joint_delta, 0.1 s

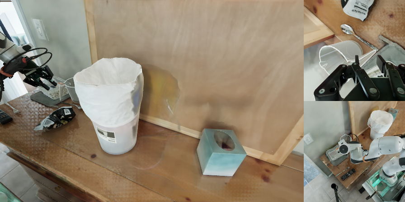R joints -15 -11 48 -142 -32 137 19, 458 191 131, 37 -35 -86, -50 71 -50, 43. Camera 75 -559 525, 75 34 -56, 44 -90 5

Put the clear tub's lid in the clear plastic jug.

R486591583548255465633478
